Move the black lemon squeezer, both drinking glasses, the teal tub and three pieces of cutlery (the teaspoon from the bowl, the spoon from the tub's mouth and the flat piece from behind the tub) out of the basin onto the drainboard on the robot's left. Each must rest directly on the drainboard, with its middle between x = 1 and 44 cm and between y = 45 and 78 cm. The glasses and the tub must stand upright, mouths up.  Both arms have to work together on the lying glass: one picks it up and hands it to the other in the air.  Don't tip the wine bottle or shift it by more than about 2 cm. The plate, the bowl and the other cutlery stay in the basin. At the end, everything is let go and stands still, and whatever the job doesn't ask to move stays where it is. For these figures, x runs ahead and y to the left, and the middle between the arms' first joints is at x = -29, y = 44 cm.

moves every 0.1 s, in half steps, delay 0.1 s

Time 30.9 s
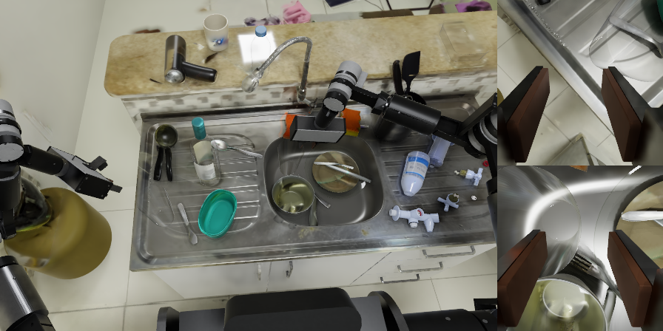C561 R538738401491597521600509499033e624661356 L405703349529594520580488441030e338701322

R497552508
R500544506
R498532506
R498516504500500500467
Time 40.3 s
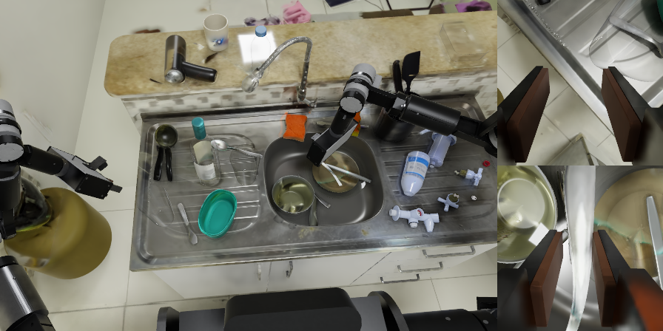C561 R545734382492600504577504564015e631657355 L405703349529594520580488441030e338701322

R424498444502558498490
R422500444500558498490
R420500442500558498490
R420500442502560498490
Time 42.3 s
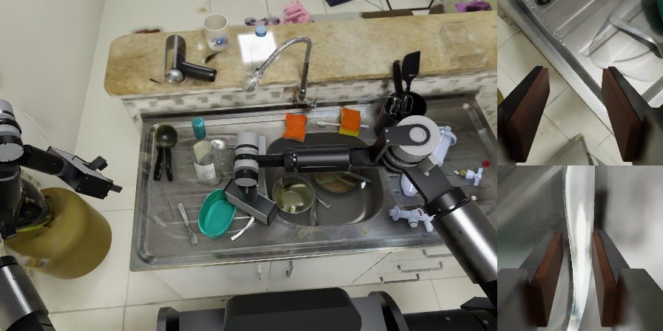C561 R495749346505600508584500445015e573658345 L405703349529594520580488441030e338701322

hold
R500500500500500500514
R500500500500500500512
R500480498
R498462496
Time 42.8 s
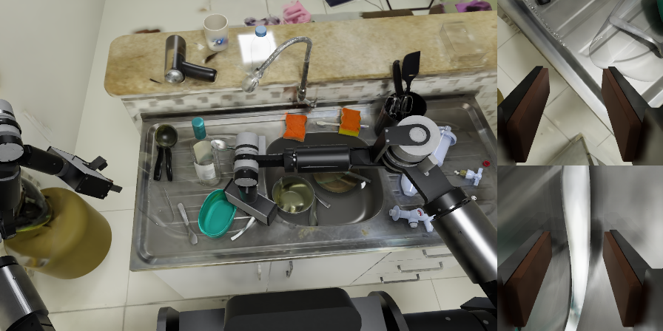C561 R495748346505600508584500445028e574658345 L405703349529594520580488441030e338701322

R506442494e512482501
R517426493e522474502
R542430495
R571438495
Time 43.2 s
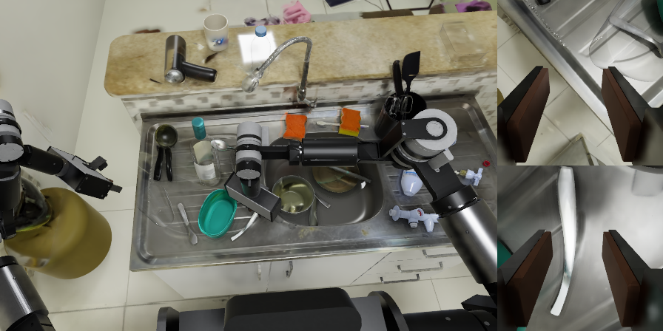C561 R499735344505600508584500445027e578652346 L405703349529594520580488441030e338701322

R558456498
R540472499
R520486499
R504496500
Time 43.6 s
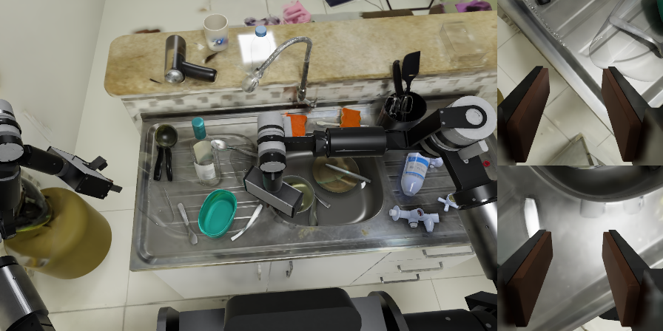C561 R510727343505600508584500445027e588646348 L405703349529594520580488441030e338701322

hold
hold
hold
hold
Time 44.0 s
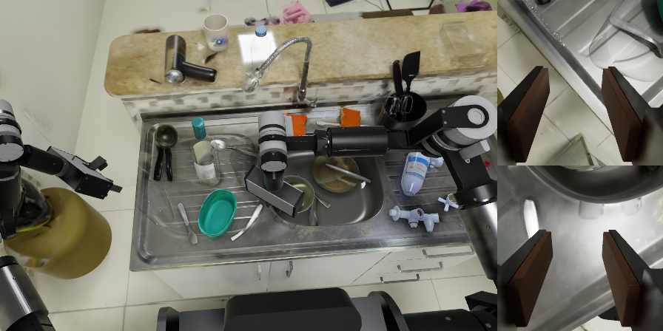C561 R510727343505600508584500445027e589645348 L405703349529594520580488441030e338701322

hold
hold
hold
hold
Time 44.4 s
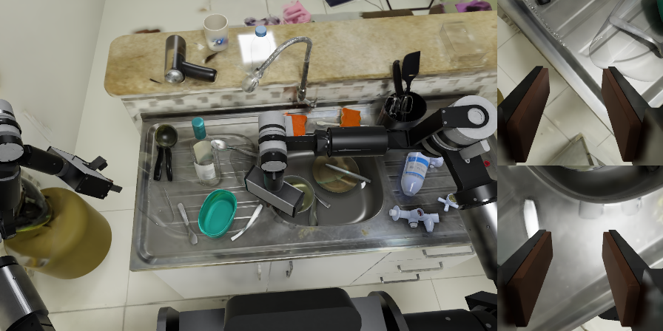C561 R510727343505600508584500445027e589645348 L405703349529594520580488441030e338701322

hold
hold
hold
hold
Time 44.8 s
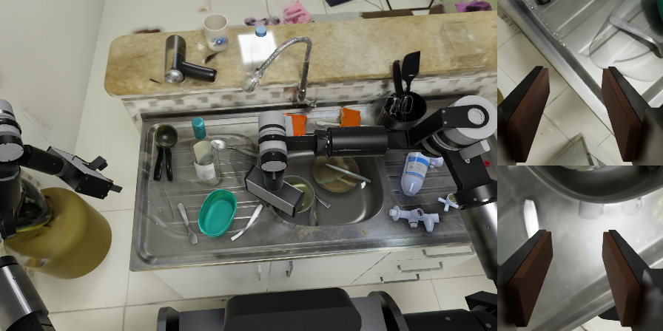C561 R510727343505600508584500445027e589645348 L405703349529594520580488441030e338701322

done
